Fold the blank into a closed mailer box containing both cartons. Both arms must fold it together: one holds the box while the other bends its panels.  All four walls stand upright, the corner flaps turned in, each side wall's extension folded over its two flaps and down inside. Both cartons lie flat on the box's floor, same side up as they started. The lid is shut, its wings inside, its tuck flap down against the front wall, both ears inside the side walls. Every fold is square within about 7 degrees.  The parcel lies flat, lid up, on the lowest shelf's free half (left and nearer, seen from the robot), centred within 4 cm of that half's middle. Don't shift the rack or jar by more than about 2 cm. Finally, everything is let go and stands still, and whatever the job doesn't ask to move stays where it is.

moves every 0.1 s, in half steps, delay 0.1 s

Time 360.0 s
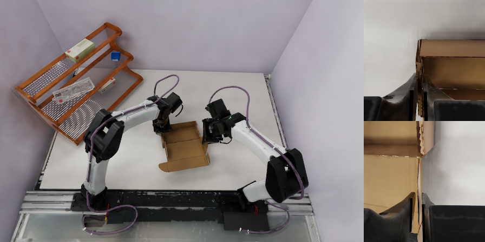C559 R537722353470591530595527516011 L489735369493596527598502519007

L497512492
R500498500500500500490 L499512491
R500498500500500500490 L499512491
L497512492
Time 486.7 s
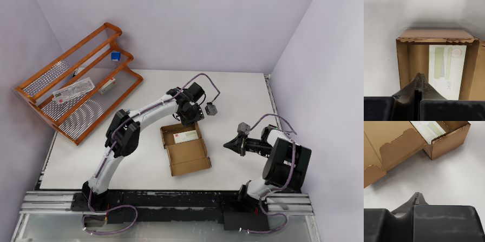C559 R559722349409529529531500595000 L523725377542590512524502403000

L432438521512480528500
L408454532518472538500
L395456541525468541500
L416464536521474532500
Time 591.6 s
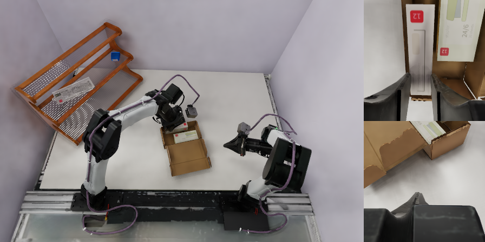C559 R559722349409529530531500595000 L501728374539591513525503403027

L496528491
L495530489
L494532487
L494530487
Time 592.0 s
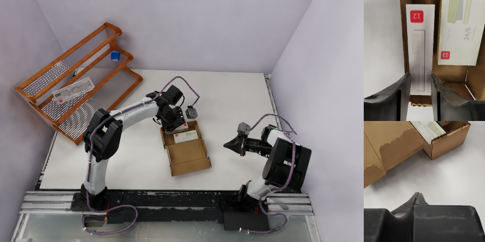C559 R559722349409529530531500595000 L502730374539591513524504403027

L495524489496498505500
L496518491
L494514492
L494512492
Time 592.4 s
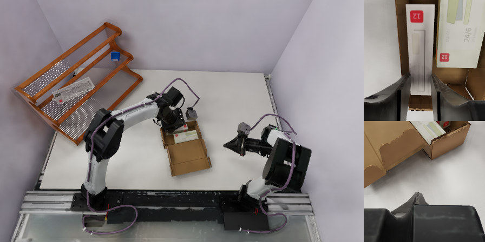C559 R559722349409529530531500595000 L502732373539591513524503403027

L494510492
L494510492
L493510493
L492508496
L494504499
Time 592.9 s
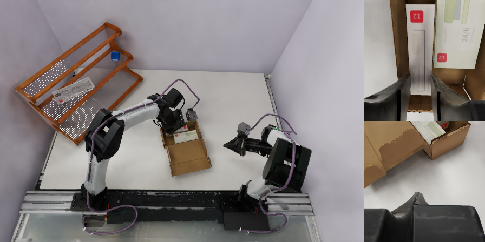C559 R559722349409529530531500595000 L501733372538592512525502403027

hold
hold
hold
L500500500500500500508
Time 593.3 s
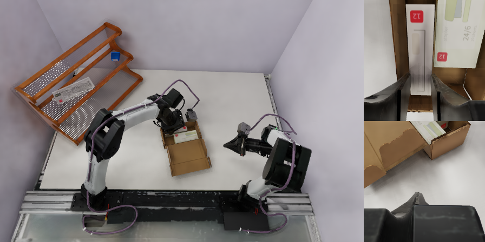C559 R559722349409529530531500595000 L501733372537592512525503403027

hold
L500500500500500500514
hold
hold
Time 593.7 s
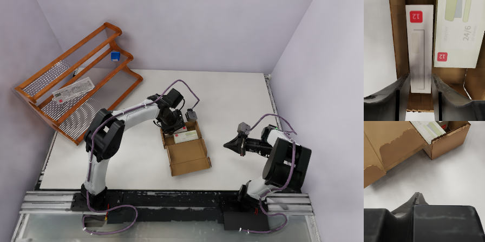C559 R559722349409529530531500595000 L501733372537592512525503403034

L499502498500500500493
L499500498500500500492
L499500498500500500494
L496486498
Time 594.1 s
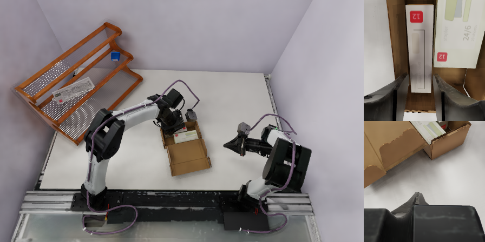C559 R559722349409529530531500595000 L501734372537592512525502403033

L491470497
L485456496
L481444493
L482428495
L483416497504502495500
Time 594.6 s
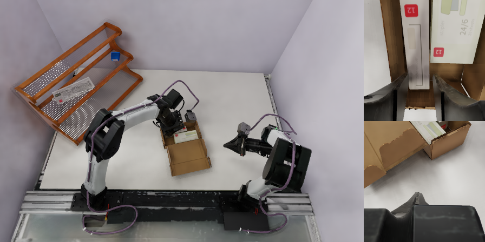C559 R559722349409529530531500595000 L499733370535593510525501403033

L489422502506502494500
L492438506506502494500
L494456506504502495500
L494464506504502495500
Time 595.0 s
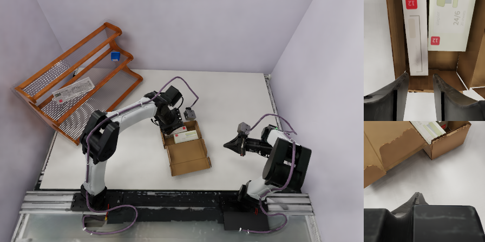C559 R559722349409529530531500595000 L498728370536593510525501403033

L497464507504502495500
L498464508506502494500
L498466508506502494500
L502472506504502495500
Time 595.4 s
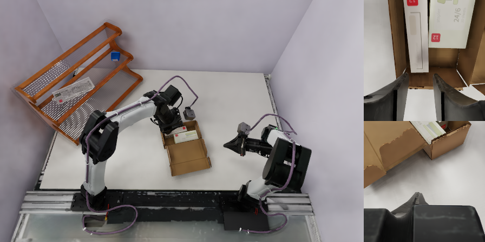C559 R559722349409529530531500595000 L498726370536593511526501403033

L503484501
L503496498
L501506494
L501508494
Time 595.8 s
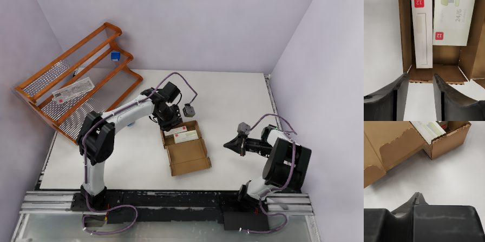C559 R559722349409529530531500595000 L498722371538592513525503403033

L502508496
L502506499
L502506499
L502506499
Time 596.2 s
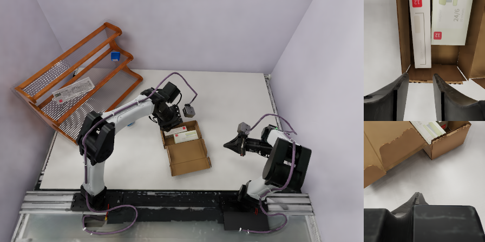C559 R559722349409529530531500595000 L498722371538592512525502403033

L502506499
L500506500
L500506500
L503510515
L504514531
L505518547499500498494
L502522554497500499494
L497530538497500499495
L499534520
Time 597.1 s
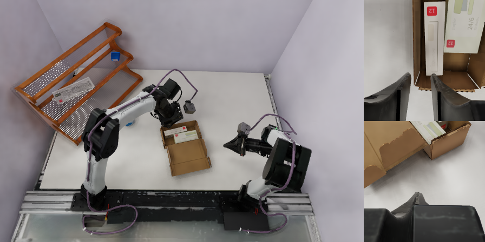C559 R559722349409529530531500595000 L499724377539591512526502403027

R483518504500490500500 L499540503
R468534507500480500500 L501546502
R457548512500472500500 L500544500
R454550514502470499500 L500534500
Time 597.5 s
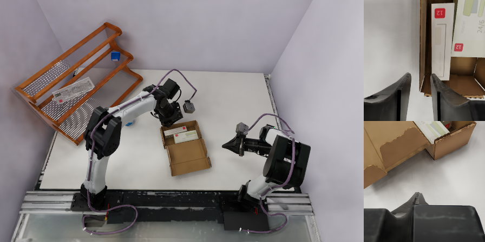C559 R557725349407529524526503596000 L499727378539591512526501403027

R470532520509478496500 L499524503
R476522525514488496500 L500520500500502500493
R479516523514494496500 L499520498501502502493
R477518520511496498500 L498520497499502503495
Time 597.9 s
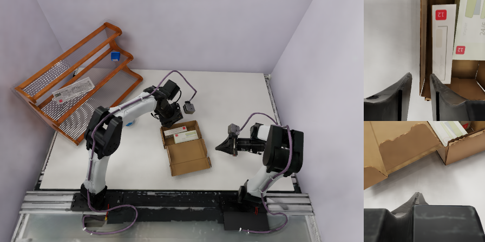C559 R551731350405529514516504599000 L499729379539591512525502403023

R482516509 L498516497
R483512507 L500510500501500502493
R483510507 L500508500501500502493
R479510504 L501506497501500502495
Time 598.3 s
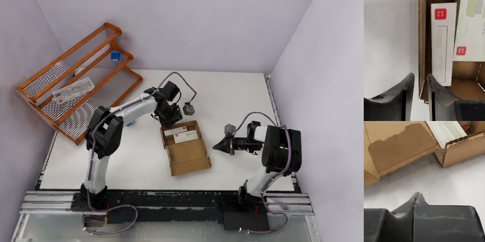C559 R549733351406530513514502599000 L499730378539591512525502403017

R479508504
R481502508
R487498509 L497500499504500502495
R491494508 L496498498506500501495
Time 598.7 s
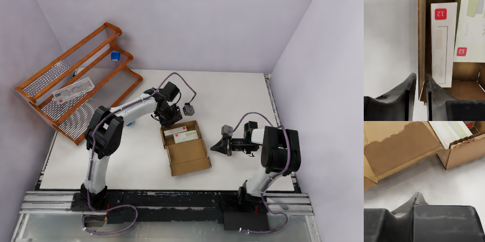C559 R547736351406530513514503599000 L499731378539591512525502403013

R494494506 L498498497507498503488
R496494501 L499490498508498502492
R494494499 L504482502509500499500
R494494499 L503482505509498499500
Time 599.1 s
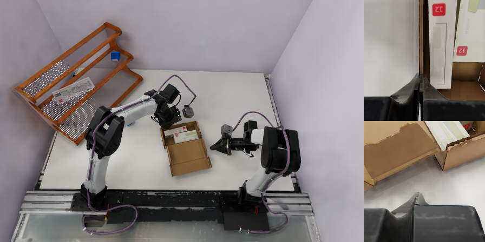C559 R546736352406530514515502599000 L498733377537592511525502403001

R494494499 L504480507506498498500
R496496501 L504480507506498498500
R497498499 L504482507506498498500
L503482508506498498500
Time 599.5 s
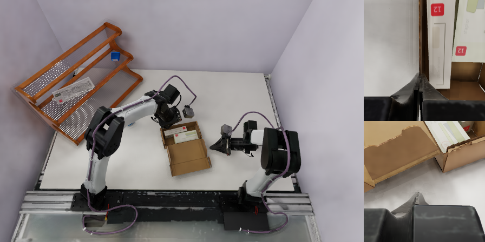C559 R546735352406530514515501599000 L498733377537592512524503403001

L502482506506498498500
L502484506
L502486503
L503492501
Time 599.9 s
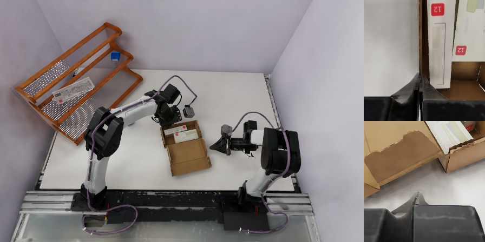C559 R546735352405530514515501599000 L498732378536592515525506403001

L503496501
hold
hold
hold
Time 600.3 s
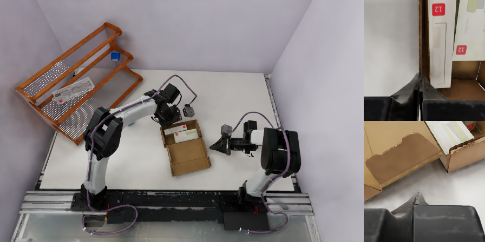C559 R546735352405529514515501599000 L498731378536592515525506403001

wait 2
L503504498
L503508498
L503512498
L503516498
L503516498
L503514498
L503512498
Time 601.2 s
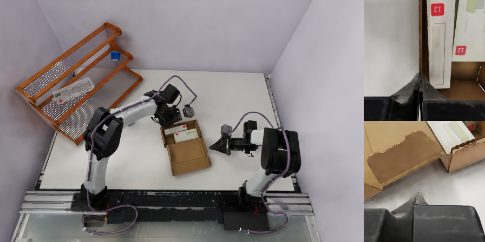C559 R546735352405529514515501599000 L498732378537592516525506403001

L502512499
L503510498
L502512496
L502510496
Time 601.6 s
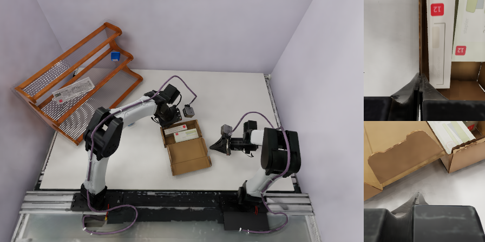C559 R546735352405529514515501599000 L498732378537592516526506404001

L501508497
L501506497
L502504496
L501504497
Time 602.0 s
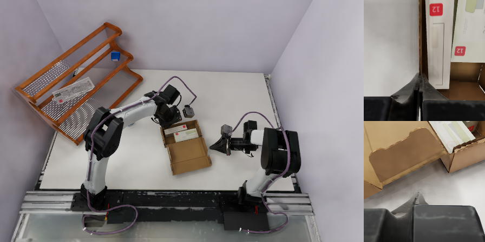C559 R546735352405529514515501599000 L498733378537591516526507404001

L501504497
L501504497
L501504497
L501504497
L501504497
L501504497
L499504498
L499504498
L499504498498500501514
L498504501498500501508
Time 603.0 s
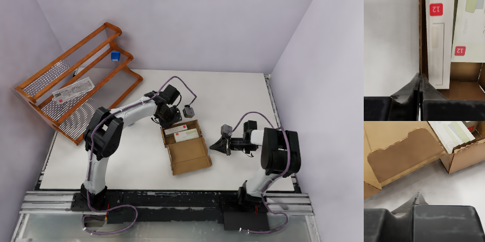C559 R546735352405529514515501599000 L498733378538591516525506403002

L497504502498500501510
L492506503
L492506503
L494506502
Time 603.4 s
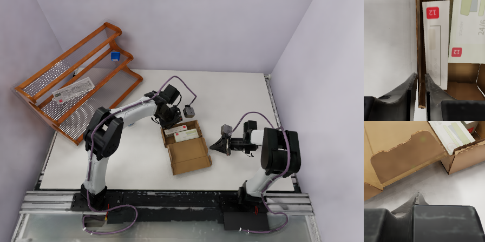C559 R546735352405529514515501599000 L499733378539591515525505403012

L489488502
L487470502
L481452501
L481436501
L476440499493488497500
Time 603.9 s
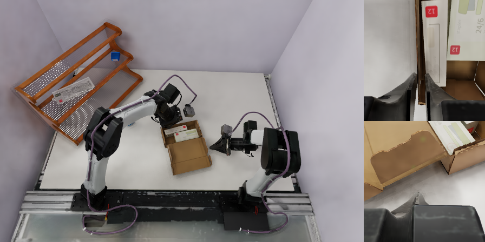C559 R546735352405529514515501599000 L499731377539591514525504403012

L470446498487474492500
L466450499481460486500
L467450500480452484500
L472450497478450481496
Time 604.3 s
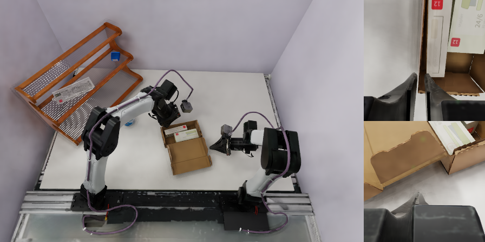C559 R546735352405529514515501599000 L496728378540591512535497406012

L477452494476450482500
L476454492475450481500
L473458489473448482500
L473462489473448482494
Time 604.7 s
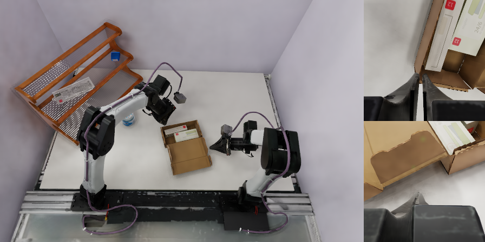C559 R546735352405529514515501599000 L494724378545588512554483418006

L474464486473448482494
L478472486473450482500
L482476488475450481500
L486478490478452481500
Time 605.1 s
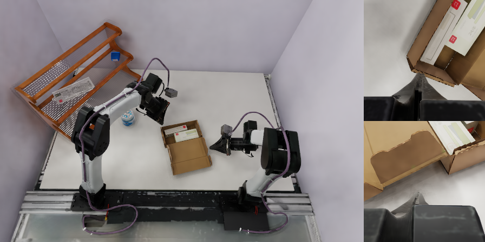C559 R546735352405529514515501599000 L490722377549586511570468436000

L490480492478452481500
L491480494480452480500
L492482496481452479500
L492484496482452481500
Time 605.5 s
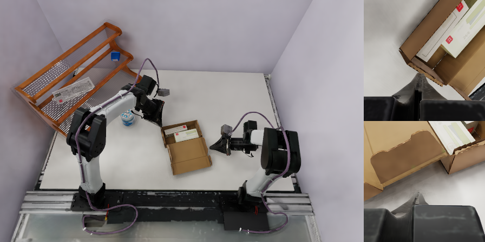C559 R546735352405529514515501599000 L489723374553584511579455458000

L493482500482452481500
L494480502482452481500
L492482503482452481500
L492482503482450481500
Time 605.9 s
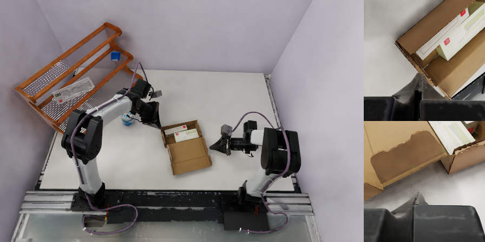C559 R546735352405529514515501599000 L488725373557581513582446482000

L492482503482450481500
L492482503482452481500
L493484504482452481500
L494482509490464485500
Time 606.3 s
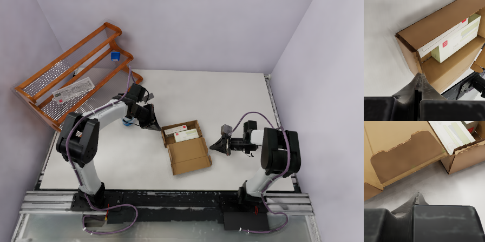C559 R546735352405529514515501599000 L487726371559579517579439507000

L497480509496476491500
L497478514504486495500
L495478511505492497500
L493482507506494498500
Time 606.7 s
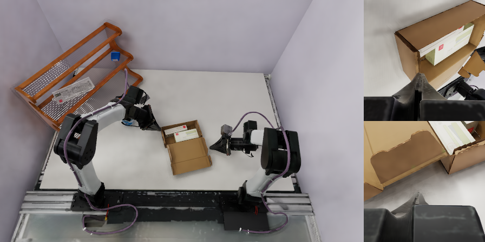C559 R546735352405529514515501599000 L487726371561577519575436519000

L492482506506496498500
L493486504504496499500
L494492506
L497500502
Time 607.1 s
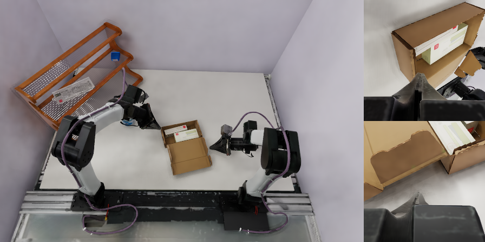C559 R546735352405529514515501599000 L487723372561576522573435519000

L497506499
L497504499
L498504501
L498504501
L498504501
L498504501
L498504501
L498504501
L498504501
L502512506
L506516508
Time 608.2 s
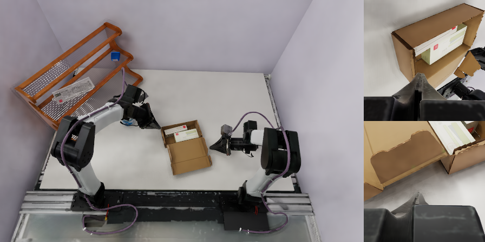C559 R546735352405529514515501599000 L487723372561576523573435519000

L508520512
L510524515
L511520512
L511516512
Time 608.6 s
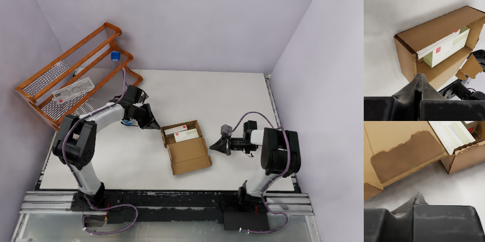C559 R546735352405529514515501599000 L487725373561576522574436520000

L509514511
L510516508
L509520506
L507518503
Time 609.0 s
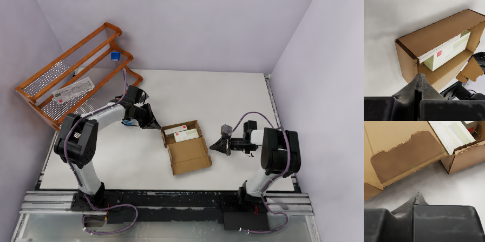C559 R546735352405529514515501599000 L487726374561576523574435519000

L507518500
L506516498
L505516497
L505516497
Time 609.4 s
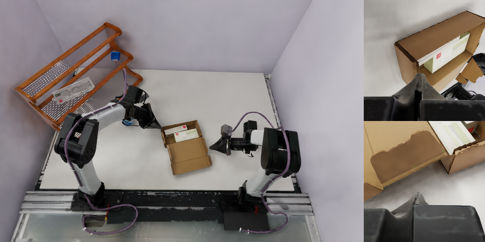C559 R546735352405529514515501599000 L487726374561576524573435519000

L505516497
L505514497
L505508497
hold
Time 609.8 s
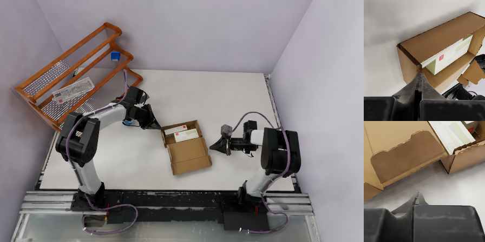C559 R546735352405529514515501599000 L487728374561576523574435520000

hold
hold
R494498502 L500502500
R485498503
R478498503 L502506499
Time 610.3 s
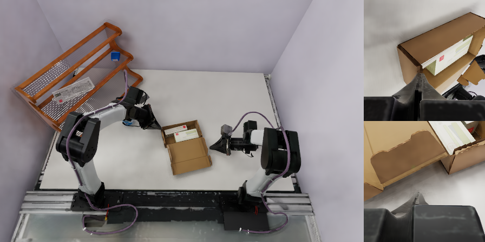C559 R545735352405529513515502599000 L487728375561576523574435520000

R476496507 L502506499
R473492510506502498500 L502506499
R468490514509504499500 L502504499
R463490510509504496500
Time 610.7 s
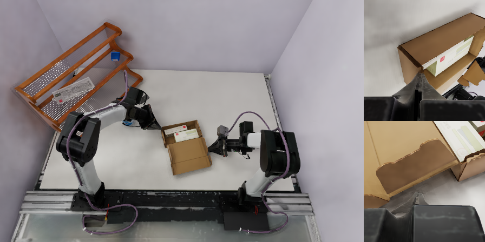C559 R541736350405529511513505599000 L487729375561576523573435520000

R461490514509504496500
R473472520512506497500
R483456525512508499500
R492440524512508499500
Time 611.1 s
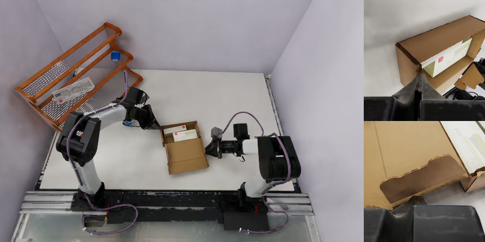C559 R535735347405530510512506599000 L487729375561576523573435520000

R494432521511506498500
R492430520508504497500
R491428523
R488428532
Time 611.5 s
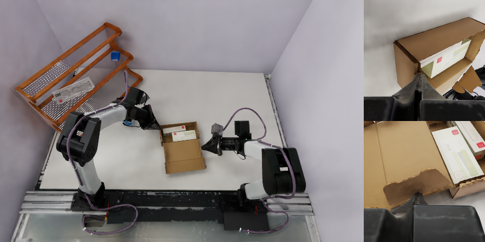C559 R534727349405529512513502599000 L488729374561576523574435520000

R487430535
R487442535
R488450537
R488458537
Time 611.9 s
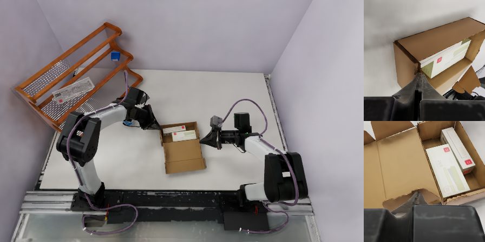C559 R532719352405529512513503599000 L488729374561576523574435520000

R489460538503504498500
R488464544506504498500
R486470548505504497500
R484476549505504497500
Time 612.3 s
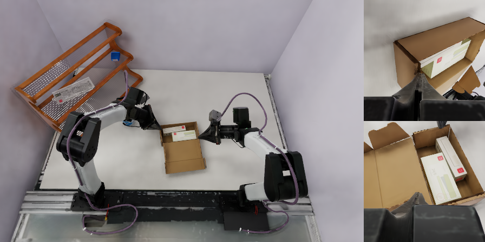C559 R530714356405529511513503599000 L488729374561576523574435520000

R485476550506504498500
R490478543506506498500
R493480543509506499500
R491482544512504499500
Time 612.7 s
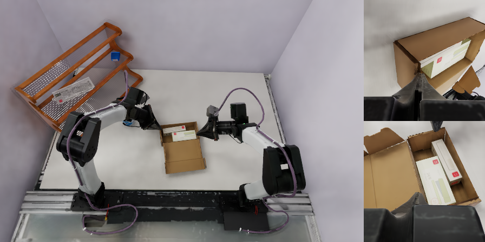C559 R528714359405530511513506599000 L488729374561576523574435520000

R492482549513504498500
R492482549513504498500
R490480547516504499500
R490480547516504499500
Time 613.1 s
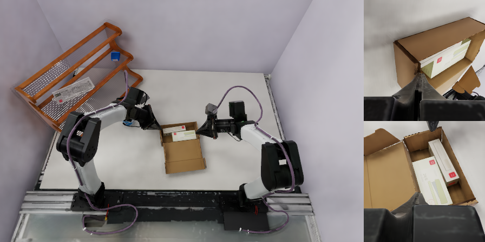C559 R528715361405530510513508599000 L488729374561576523574435520000

R493480543516504499500
R495478539514504500500
R496478534516504499500
R497476531516504499500
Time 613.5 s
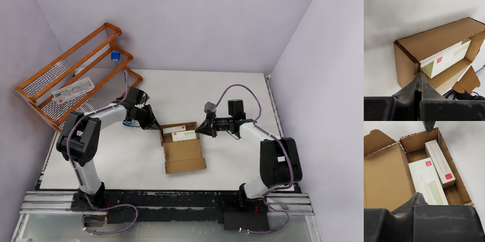C559 R527715363405531510513508599000 L488729374561576523574435520000

R497478531514504500500
R497478531514504500500
R496480527514504500500
R498488518510502501500
